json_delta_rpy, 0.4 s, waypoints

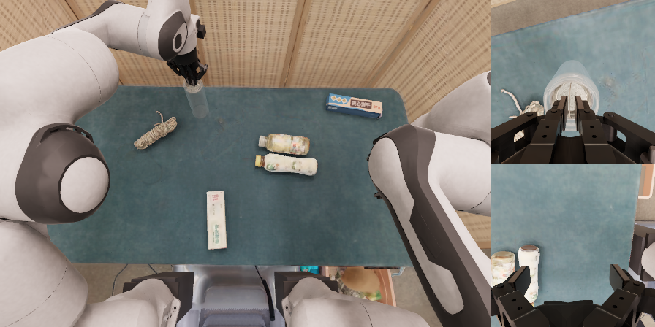R 315 -353 313, -2 1 -100, -100 -1 2, 85. L 687 133 198, 0 0 -100, -24 -97 0, 10. Camera 139 -32 877, 35 -2 -94, -1 -100 2

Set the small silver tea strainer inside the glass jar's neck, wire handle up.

{"right": {"position": {"x": -0.7, "y": 0.4, "z": 0.8}, "rotation": {"roll": 0.3, "pitch": -0.2, "yaw": -0.3}}, "left": {"position": {"x": 0.4, "y": -0.4, "z": 26.2}, "rotation": {"roll": 0.0, "pitch": -0.1, "yaw": 0.1}, "grip": 0.11}}
